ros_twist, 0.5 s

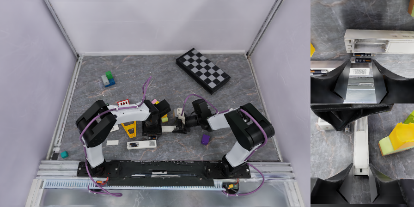R 211 -58 24, -3 90 -44, 100 3 -1, 29. L 165 51 23, 4 0 -100, 5 -100 0, 43. Camera -161 7 953, 49 3 -87, 1 -100 -3

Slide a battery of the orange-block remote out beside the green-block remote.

right_twist: {linear: {x: 0.000, y: 0.000, z: 0.000}, angular: {x: 0.00, y: 0.00, z: 0.00}}
right_gripper: {position: 0.018}
left_twist: {linear: {x: -0.001, y: 0.000, z: -0.001}, angular: {x: 0.01, y: 0.00, z: 0.01}}
left_gripper: {position: 0.058}
